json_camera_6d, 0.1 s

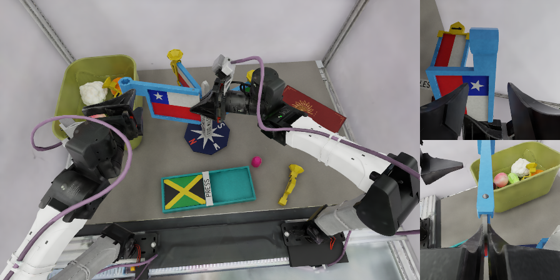R -43 -89 606, -98 -14 15, 20 -76 61, 4. L -192 -93 552, -12 -78 62, -4 -62 -79, 56. Camera 816, -1 -45 -89
{"right": {"position": [-0.043, -0.089, 0.606], "rotation": [-0.029, -0.629, -0.777, 0.200, -0.765, 0.612], "gripper": 0.004}, "left": {"position": [-0.192, -0.093, 0.552], "rotation": [-0.992, 0.115, -0.042, -0.038, -0.617, -0.786], "gripper": 0.056}}

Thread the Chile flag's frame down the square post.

{"right": {"position": [-0.043, -0.091, 0.605], "rotation": [-0.024, -0.626, -0.779, 0.194, -0.768, 0.611], "gripper": 0.000}, "left": {"position": [-0.195, -0.086, 0.562], "rotation": [-0.991, 0.114, -0.062, -0.025, -0.638, -0.770], "gripper": 0.056}}
